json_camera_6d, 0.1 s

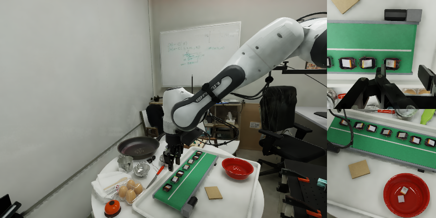R 48 250 718, 2 97 24, -56 21 -80, 55. Camera 604, -4 -97 -24
{"arm": {"position": [0.048, 0.250, 0.718], "rotation": [0.825, 0.117, -0.553, -0.565, 0.212, -0.798], "gripper": 0.055}}

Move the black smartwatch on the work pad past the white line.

{"arm": {"position": [0.057, 0.246, 0.714], "rotation": [0.822, 0.104, -0.560, -0.568, 0.216, -0.794], "gripper": 0.055}}
